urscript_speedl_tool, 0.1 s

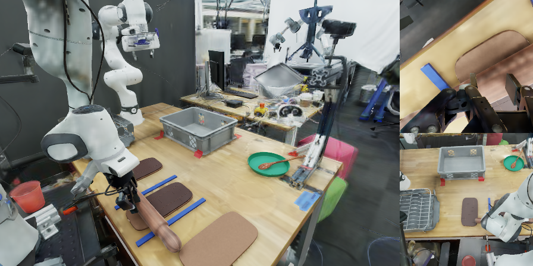R -234 479 480, 16 99 4, -13 -2 99, 41. Camera 546, -2 43 90, 100 5 0

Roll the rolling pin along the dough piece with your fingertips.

speedl(in_tool([0.008, 0.002, 0.020, 0.00, 0.00, 0.00]), a=5)
rq_move(134)
